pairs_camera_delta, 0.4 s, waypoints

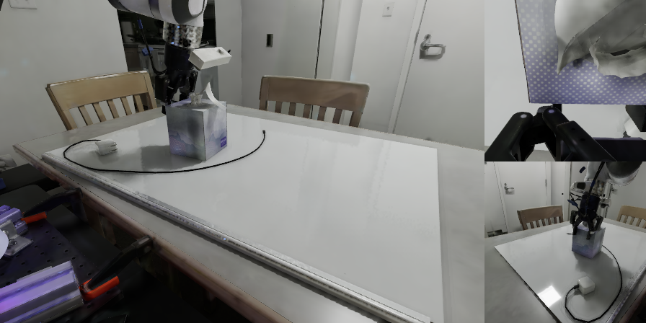R -182 -142 729, -22 81 54, -44 41 -80, 66. Camera 302, -1 -90 -44

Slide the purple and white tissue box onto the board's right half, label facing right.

position x=+49 y=+5 z=-26 rotation rx=-0.8 ry=-0.6 rz=-0.1 grip=+1
